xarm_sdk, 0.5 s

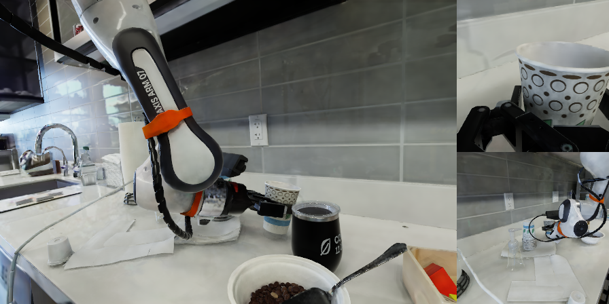R 601 -17 79, 88 -38 -27, -40 -92 0, 78. Camera 130 -317 268, 70 71 -9, 71 -71 -6
arm.set_servo_cartesian([601.1, -17.2, 79.0, -179.1, -74.1, -24.1])
arm.set_gripper_position(788)

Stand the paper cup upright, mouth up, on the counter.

arm.set_servo_cartesian([567.7, -4.7, 77.1, -179.7, -76.2, -25.2])
arm.set_gripper_position(790)
